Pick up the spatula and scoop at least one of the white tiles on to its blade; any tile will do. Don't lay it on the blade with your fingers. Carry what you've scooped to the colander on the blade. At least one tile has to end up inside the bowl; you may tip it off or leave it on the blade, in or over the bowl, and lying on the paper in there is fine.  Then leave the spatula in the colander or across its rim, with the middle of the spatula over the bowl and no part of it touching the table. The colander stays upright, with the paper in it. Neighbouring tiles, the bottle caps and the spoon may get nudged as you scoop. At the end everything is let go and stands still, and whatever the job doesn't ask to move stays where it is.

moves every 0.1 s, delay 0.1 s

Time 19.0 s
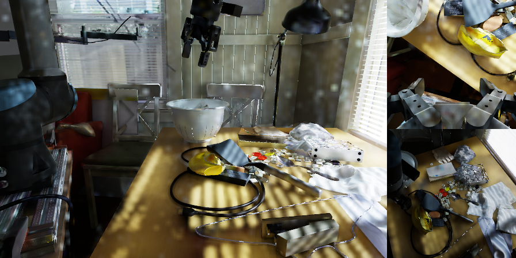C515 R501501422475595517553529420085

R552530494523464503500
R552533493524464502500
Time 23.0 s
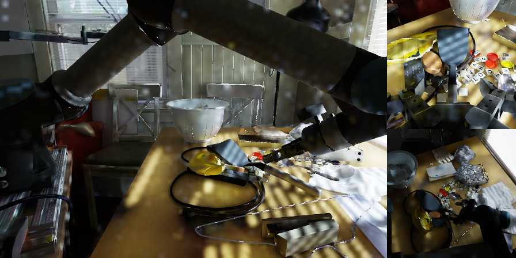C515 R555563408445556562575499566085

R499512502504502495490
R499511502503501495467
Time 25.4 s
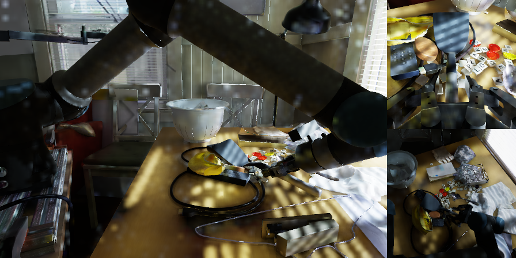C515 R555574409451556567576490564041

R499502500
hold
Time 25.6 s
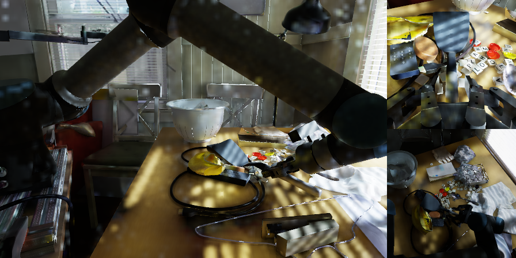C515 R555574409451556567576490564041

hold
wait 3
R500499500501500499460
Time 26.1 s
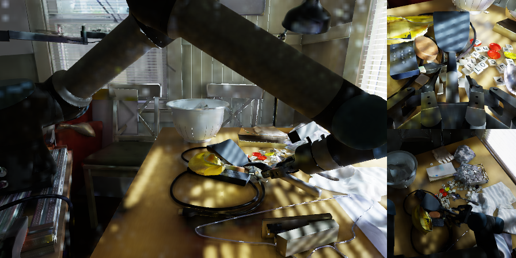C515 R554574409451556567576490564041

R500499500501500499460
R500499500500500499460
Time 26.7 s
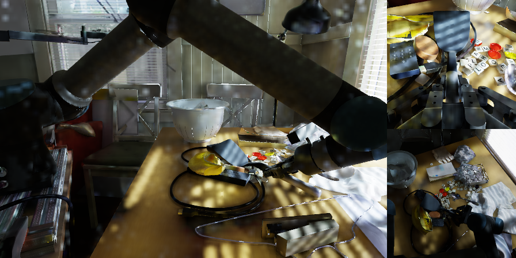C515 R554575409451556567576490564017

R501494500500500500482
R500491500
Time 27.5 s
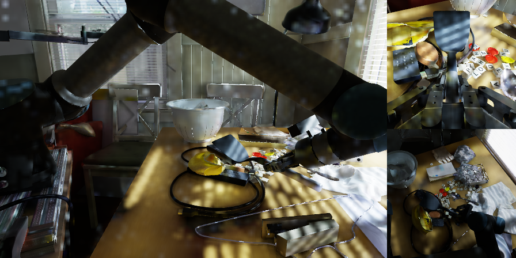C515 R554569409452557567577490563017

R507480488494503498490
R508481487494503498490
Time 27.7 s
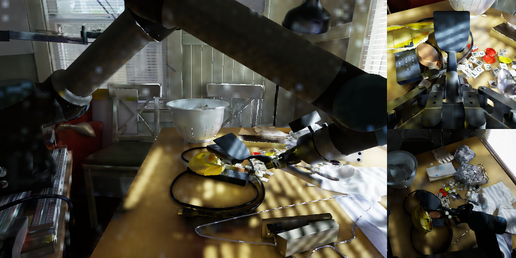C515 R555567408453558566577490563017

R508481486494503498490
R508482485493503497490
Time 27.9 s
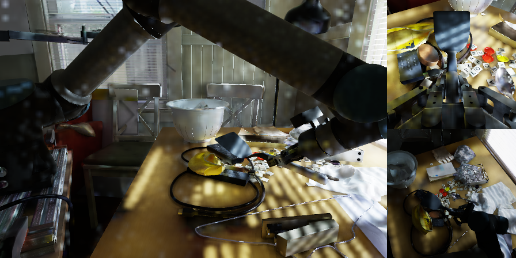C515 R556565406454560566578491562017

R508482485492503497490
R508482485491504496490
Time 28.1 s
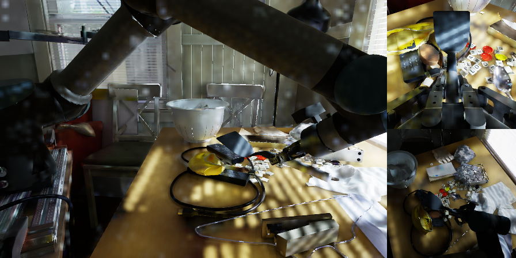C515 R557563405456562565579492561017

R508482485489505496490
R508482485488506495490
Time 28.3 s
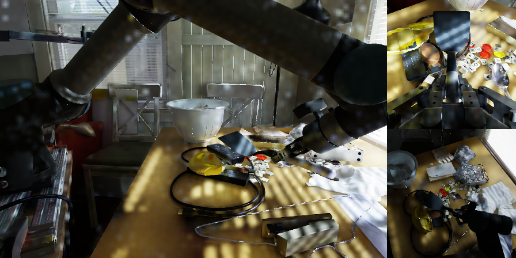C515 R558561403458565563579493560017

R508482485486507495490
R508482485486507494490
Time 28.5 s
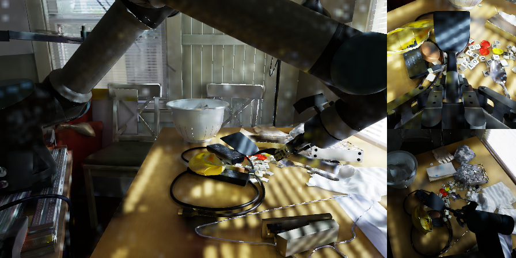C515 R559558401461570560581495558017

R508482485485507494490
R508483484484508494490
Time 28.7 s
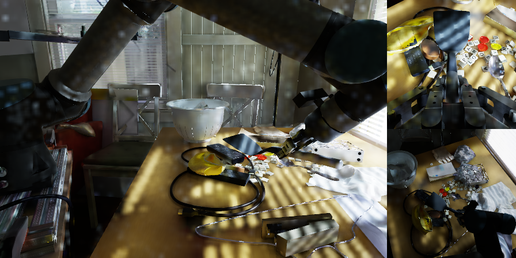C515 R560556399465574557583497556017

R508483484484508494490
R508483485483508493490
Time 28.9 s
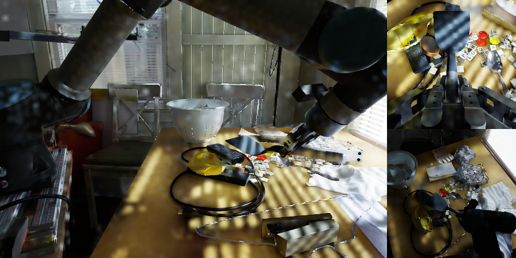C515 R561554397468579553585498553017

R508482485482509493490
R508482486481509492490
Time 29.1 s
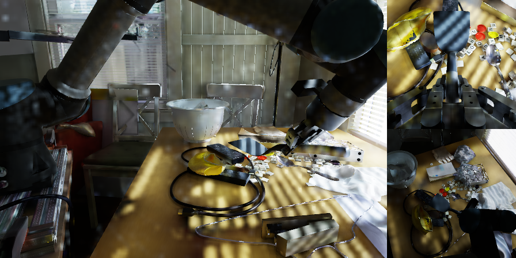C515 R562553395471582550586499551017

R509482486481509492490
R509482486480510492490
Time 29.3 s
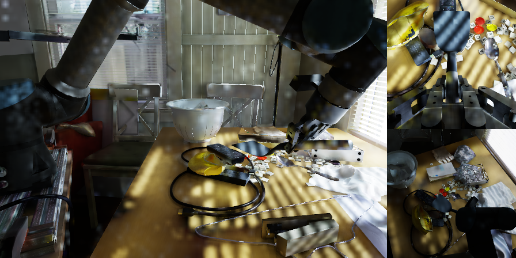C515 R563551393476586544588500548017

R509482486480510492490
R508482486480510492490
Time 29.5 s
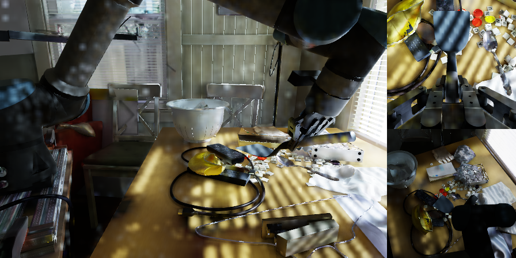C515 R564549392480590538590501544017

R508482486480510492490
R508482486479510492490
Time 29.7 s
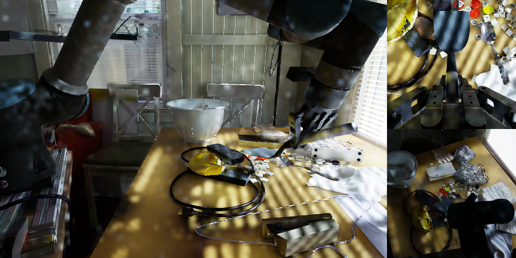C515 R565547390485594531592502540017

R508482486479510492490
R508482486479510492490
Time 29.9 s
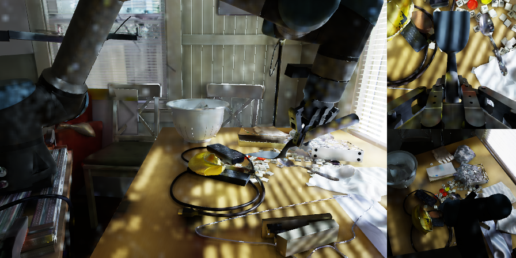C515 R566545388489597523593502536017

R509481486479510492490
R509481486478510492490
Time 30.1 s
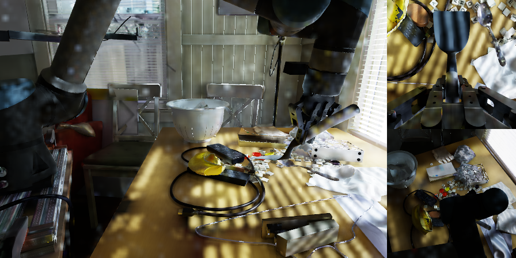C515 R566543386493599515595502532017

R509481486478510491490
R508482487479510492490
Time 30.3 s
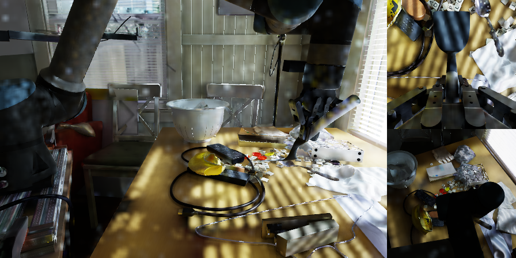C515 R568541384496600506596502527017

R507483488481509492490
R506486491485507494490
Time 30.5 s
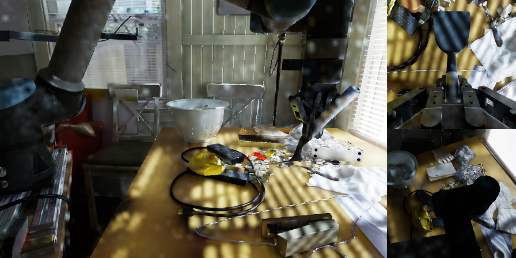C515 R569539382500600497597501523017

R504489493488506495490
R503493496492504497490
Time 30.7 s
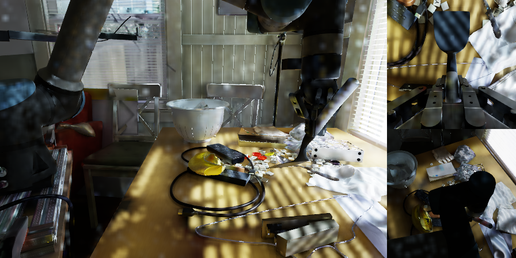C515 R569536380503599489598499519017

R502495498495502498490
R501497500
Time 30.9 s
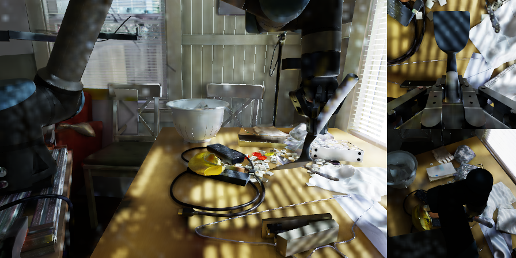C515 R570536380504599487598499518017

R501498501
hold
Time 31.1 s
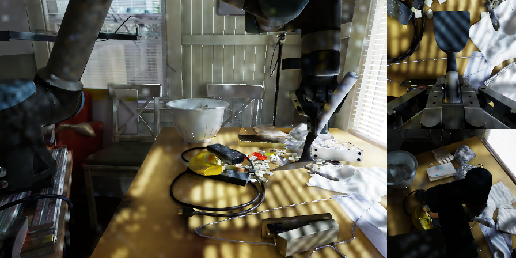C515 R570535380504599485598498517017

hold
hold
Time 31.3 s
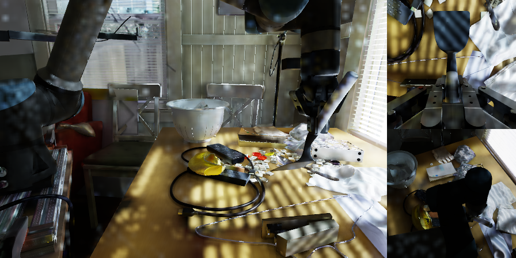C515 R570535380504599485598498517017

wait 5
R500502500
R500503500
R500507501
R500512503
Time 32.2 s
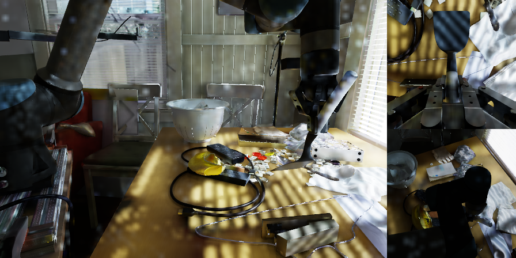C515 R570535380505599485598498518017

R499516504
R499520505500500501490
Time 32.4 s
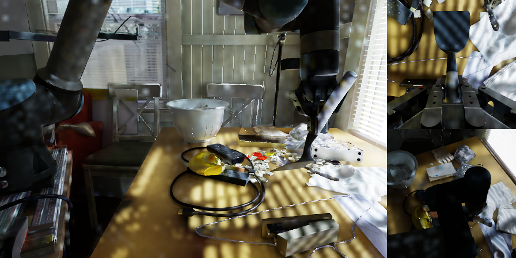C515 R570536380505599485598498518017

R499521506
R498520508
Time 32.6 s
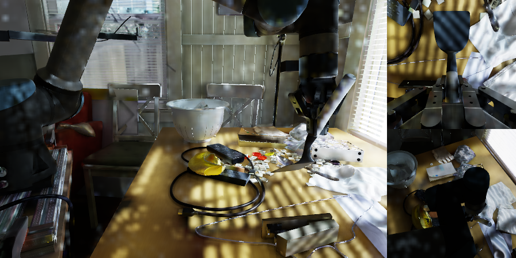C515 R570537381505599485598498518017

R498517510
R497515512
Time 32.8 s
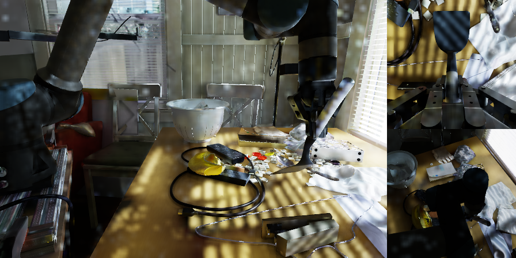C515 R570539382505599485598498518017

R496513513
R496512514
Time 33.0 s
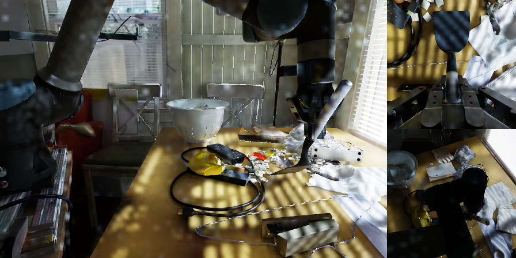C515 R570540383505599484598498518017

R496511515
R496511515501500501490
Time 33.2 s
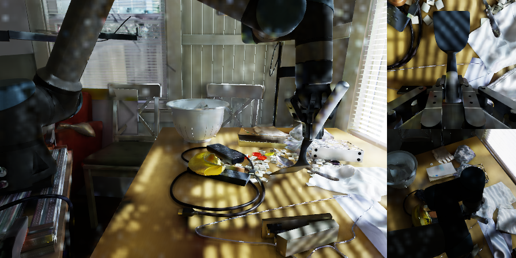C515 R570540385505599485598498518017

R496511515
R496511515502500501490
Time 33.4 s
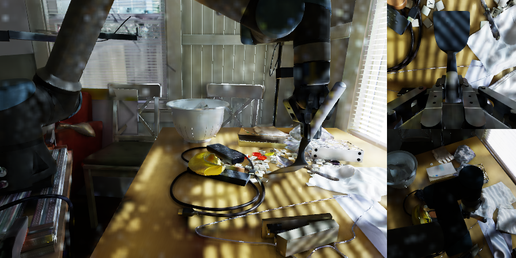C515 R569541386505599485598498518017

R496512514503500502490
R496513513504500502490
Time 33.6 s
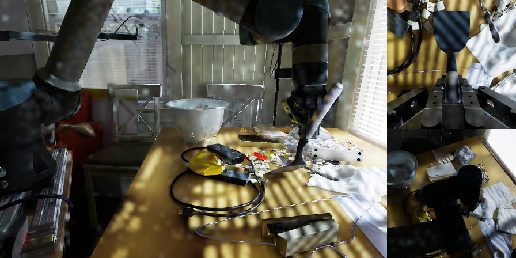C515 R569541388505599485598498518017

R497516508507500502490
R497519504510500503490
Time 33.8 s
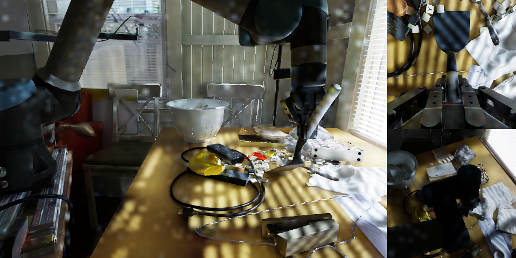C515 R569542390505599487598497518017

R498523500512500504490
R499525497514500504490
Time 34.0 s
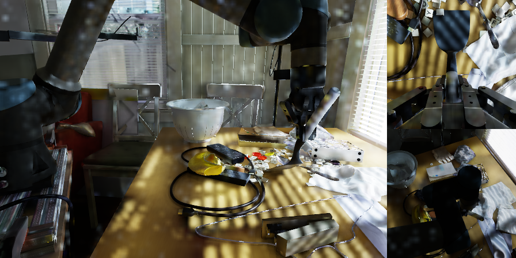C515 R569543391505599490598497518017

R499527495515500504490
R500527494515500504490
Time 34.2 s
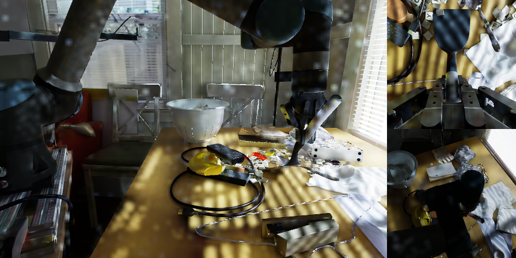C515 R569546390503600495598498518018

R500522494512500503490
R500521495511500503490
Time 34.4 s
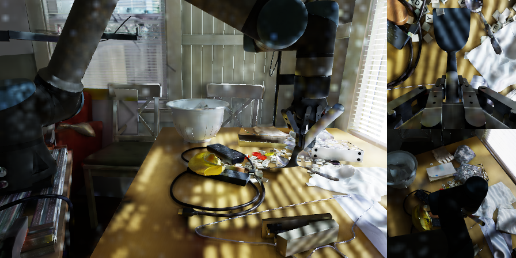C515 R569548390502600501598498518018

R500520495511500503490
R500519495510501503490
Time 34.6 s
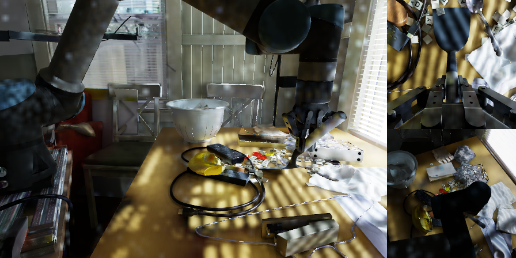C515 R569551389501600507598498518018

R500519495510501503490
R500519496510501503490
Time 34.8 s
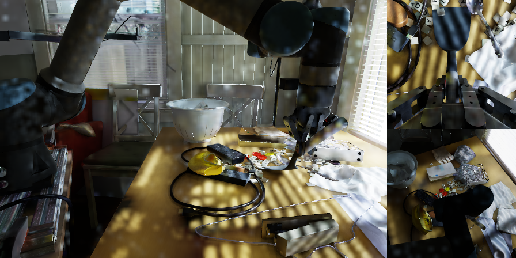C515 R569552389500599510598498517018

R500518496509500503490
R500517496508500503490
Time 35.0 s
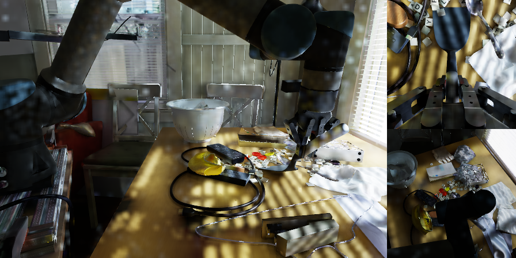C515 R569554389500599514599498517018

R500516496509500503490
R500514496509500503490
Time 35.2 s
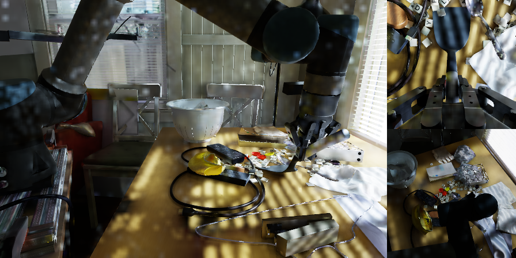C515 R569555388499598518599498517018

R500513496509500503490
R500512496509500503490
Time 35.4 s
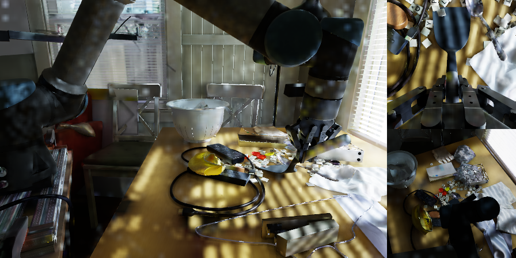C515 R569556388498598522599499517018

R500512496508500503490
R500511496507500503490
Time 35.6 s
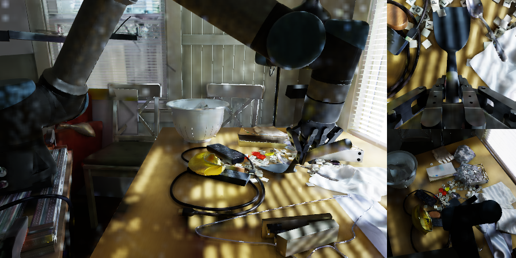C515 R569557388497597524599499517018

R500510496506500502490
R500509496507500502490
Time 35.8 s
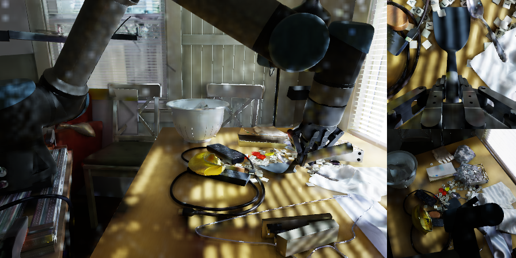C515 R569558388496596527599499517018

R500507496508501502490
R500506495509501503490
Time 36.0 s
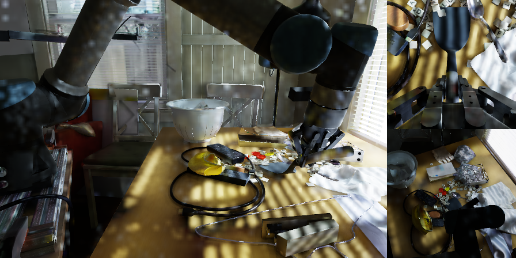C515 R569558387496596529599499517018

R500505495509501503490
R500505495509500503490
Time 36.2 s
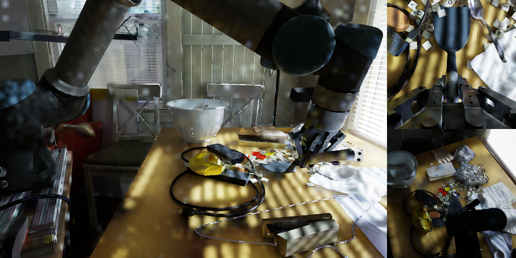C515 R569559387495594533599499517018

R500504495509500503490
R500504495508500503490
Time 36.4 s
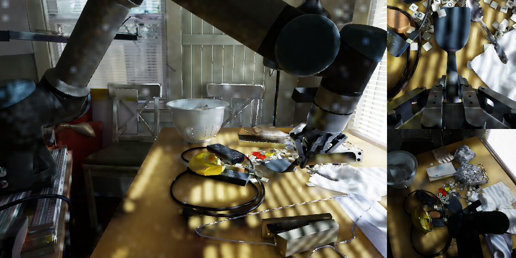C515 R569559387494593536599500517018

R500502495509500502490
R501501495510500502490
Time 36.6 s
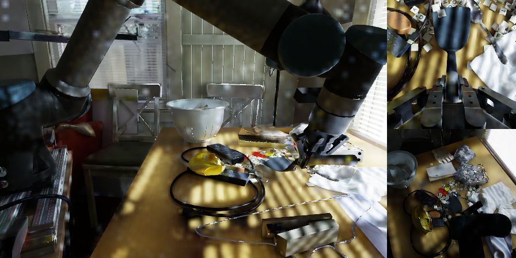C515 R569559386493592540599500517018

R500501495508500502490
R500502496506500502490
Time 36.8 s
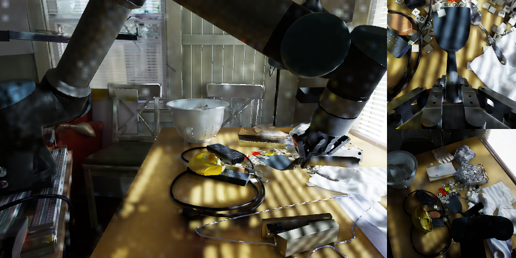C515 R569558386493590542599500517018

R500503497504500502490
R500504498
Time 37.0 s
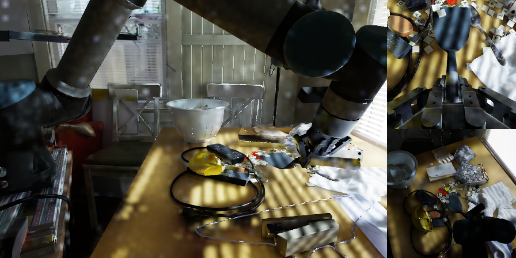C515 R569558385492589545599500517018

R500504498
R500504498
